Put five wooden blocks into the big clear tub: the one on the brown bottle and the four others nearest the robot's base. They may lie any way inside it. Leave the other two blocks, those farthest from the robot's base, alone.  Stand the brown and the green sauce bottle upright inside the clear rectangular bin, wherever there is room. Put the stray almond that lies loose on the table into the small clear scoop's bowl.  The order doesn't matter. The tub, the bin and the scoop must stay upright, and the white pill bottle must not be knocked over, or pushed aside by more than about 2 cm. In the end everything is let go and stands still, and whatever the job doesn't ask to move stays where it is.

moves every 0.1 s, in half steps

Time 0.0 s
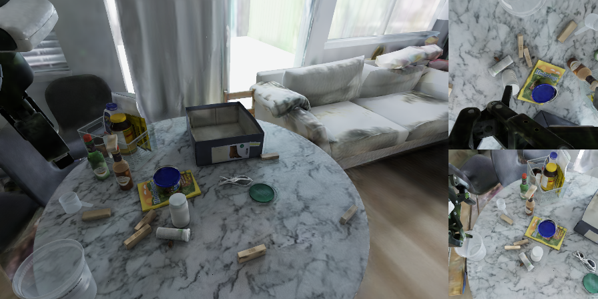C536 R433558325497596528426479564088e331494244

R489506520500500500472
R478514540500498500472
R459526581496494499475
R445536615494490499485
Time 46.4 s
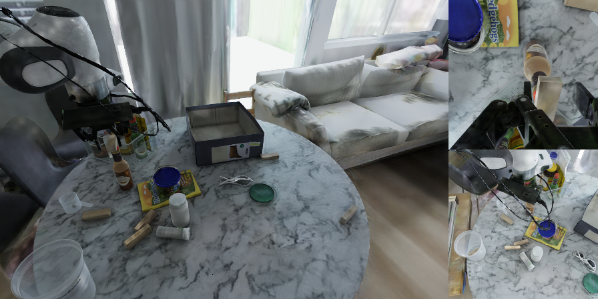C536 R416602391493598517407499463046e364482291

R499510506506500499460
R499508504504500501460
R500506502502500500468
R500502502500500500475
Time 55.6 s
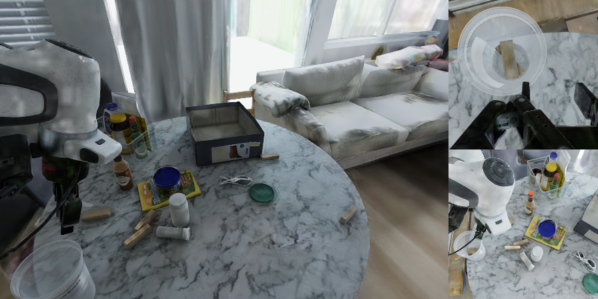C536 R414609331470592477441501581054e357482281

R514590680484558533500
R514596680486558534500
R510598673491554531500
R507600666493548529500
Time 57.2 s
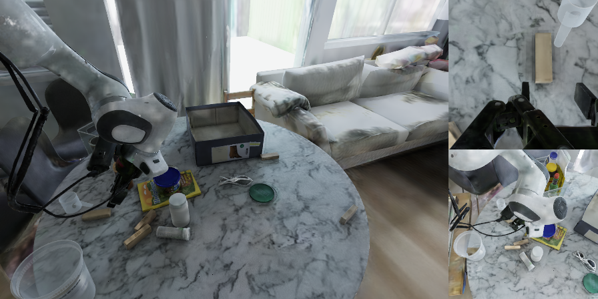C536 R415635369444582488479500598054e391497314

hold
R498496498
R498496500
R498496500
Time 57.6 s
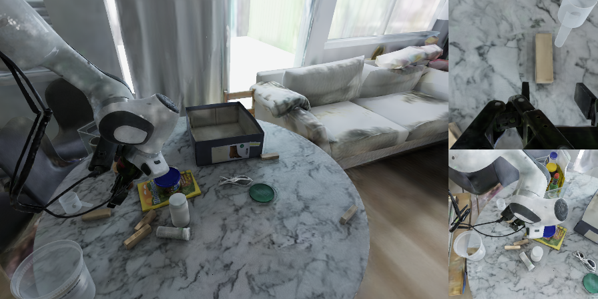C536 R415634369443582488479500598054e392497314

hold
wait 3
R488516499
R477534501500500498500
R466552498
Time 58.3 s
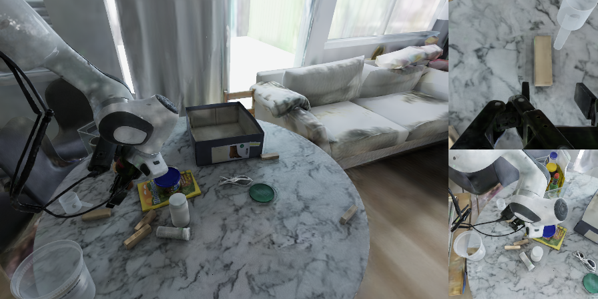C536 R414635369443581487479500598054e392498315

R458566495
R463564491
R467556490
R478542491503500495500
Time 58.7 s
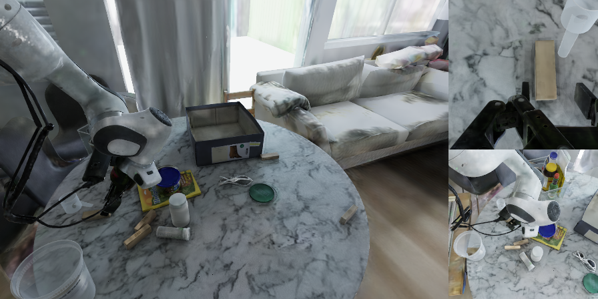C536 R408643368442580487479501598054e393499317

R484532490503500495500
R492522492503500495500
R495516493505498495500
R499512496505498495500
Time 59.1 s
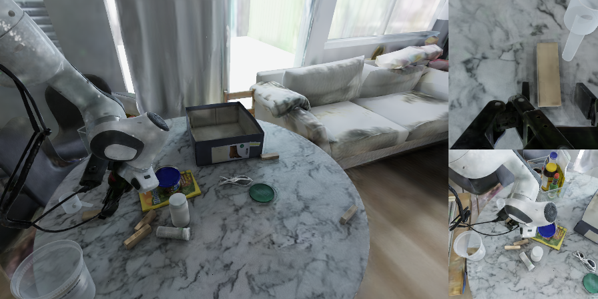C536 R406645367442580487480501598054e394500318

R498510498505498495500
R500510498503498495460
R500510498503498495460
R499508496503498495460
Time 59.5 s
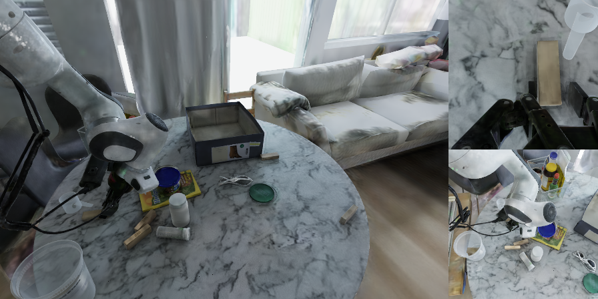C536 R407646367443581488480500598037e394500318

R498506498503498497460
R499500496502500498467
R500498498500500498475
R501498496500500498475
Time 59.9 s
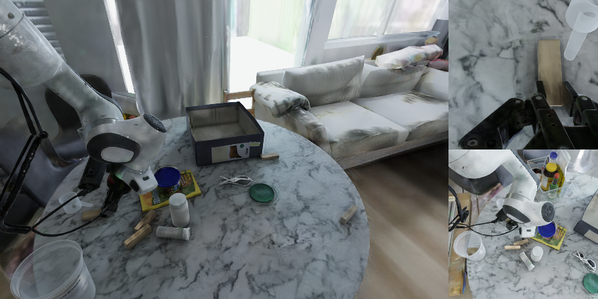C536 R406647367443582488479500598025e393500318

R503498497500500498475
R503498497
R503498497
hold
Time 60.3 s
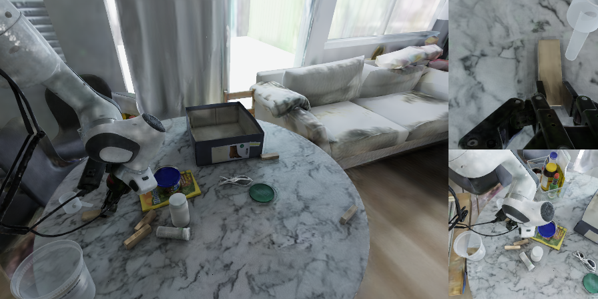C536 R406647367444582488479500598025e393499318

hold
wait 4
R500482502
R500466502
R502432484500498498490
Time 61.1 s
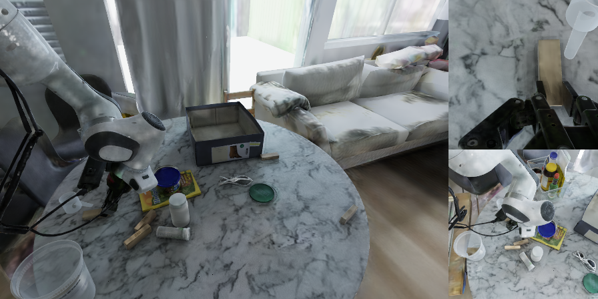C536 R407645367445583489479499598025e391498316

R504404466
R507374432500492492490
R513358407500486484490
R517350383501480476490
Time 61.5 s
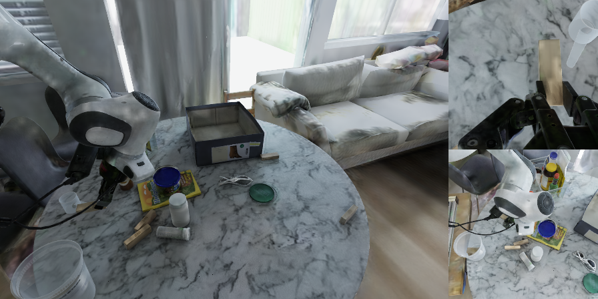C536 R410630361449585489476498597025e382490306

R515350370503476470490
R516354360505476468490
R517360356507476469490
R518370348507476469490
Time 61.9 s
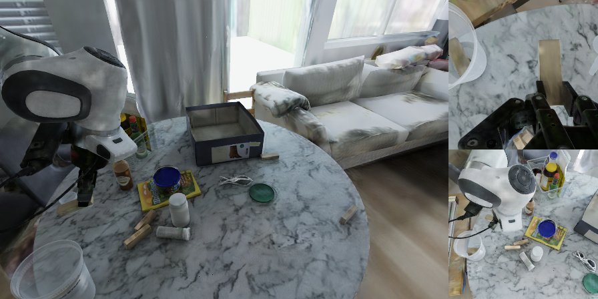C536 R414609345464593489465497594025e362482286

R521376345507476469490
R521398345507478469490
R520416349507480471490
R514460366505486477490
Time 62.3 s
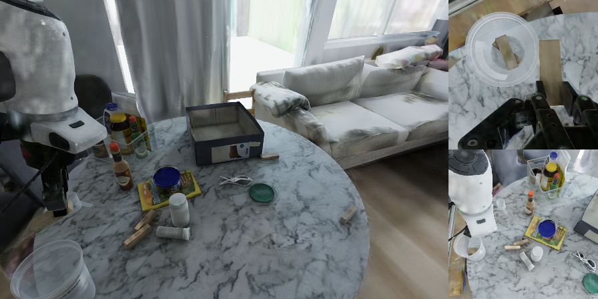C536 R417595325478597492455497589025e341484267

R510496383502488482490
R508532413498492489490
R510556441496494491490
R514546464494498492490
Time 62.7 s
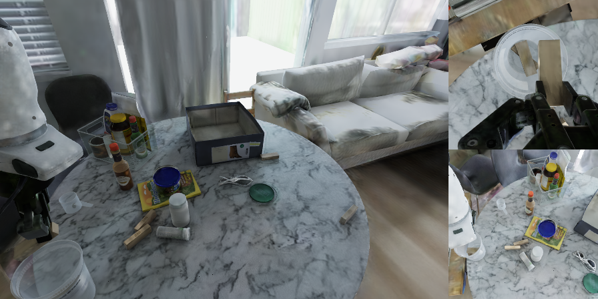C536 R416599315483598495451496587025e332488260

R516528475493498494490
R521508480493498496490
R525498481493500496490
R527496482493500496490
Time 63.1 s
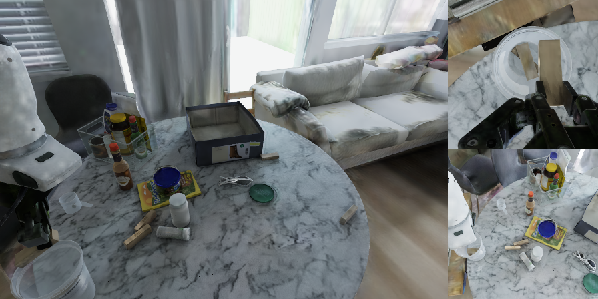C536 R415601314483598495451496587025e332488260

R527496482493500496490
R522496485493500496490
R516496491
R511496496
